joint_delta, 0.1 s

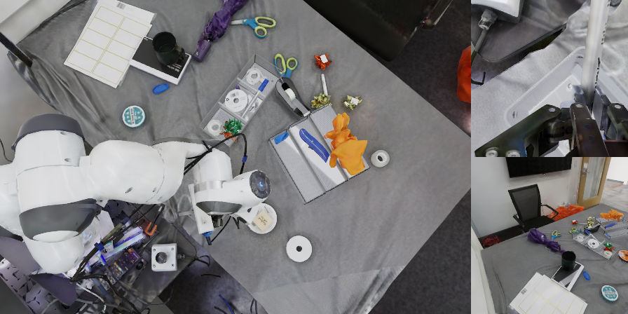R joints -12 14 -24 -139 6 124 -10, 286 -214 108, -39 27 -88, 55 83 1, 13. Camera 264 -367 1351, 17 16 -97, 70 -72 0

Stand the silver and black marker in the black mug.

R507415487506451416543487
